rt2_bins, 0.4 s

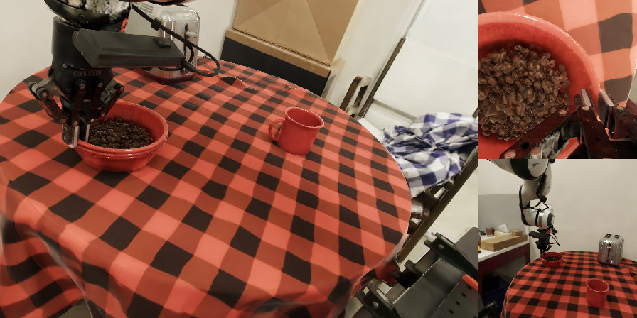R 604 324 67, -5 14 -99, -32 94 15, 13. Camera 186 419 349, 57 -60 -55, -59 -77 24

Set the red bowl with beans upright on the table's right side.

0 128 130 140 90 115 129 255
